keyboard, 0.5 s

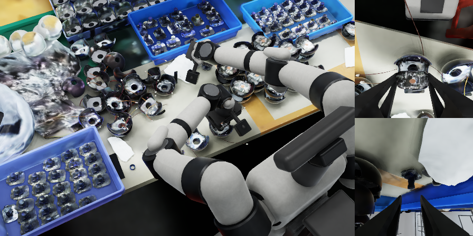R 107 1215 1015, 24 83 51, -91 0 43, 35. L 151 1231 738, 0 100 0, -79 0 -61, 57. Camera 1282, 0 85 53, 100 0 0

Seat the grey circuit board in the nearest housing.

L> f5 x10
